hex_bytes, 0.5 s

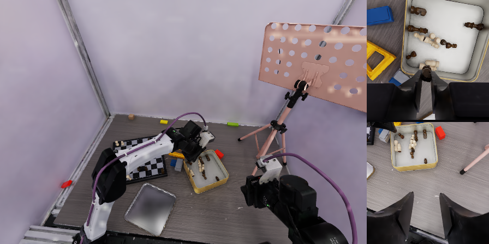R 242 561 251, -22 52 82, 97 0 25, 45. L 70 697 452, 50 82 29, 51 0 -86, 15. Camera 828, 2 71 71, 100 -3 0

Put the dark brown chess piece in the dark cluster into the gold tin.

80080080080080080079A934A3E9507387F8916FFF
